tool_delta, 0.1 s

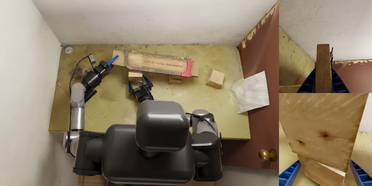R -21 1224 466, -36 24 90, 93 0 37, 87. L -131 1082 541, 67 4 74, 7 -100 -1, 21. Camera 1275, 0 96 30, 100 0 0

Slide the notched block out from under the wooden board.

R495503485503500499460 L500500500500500500479
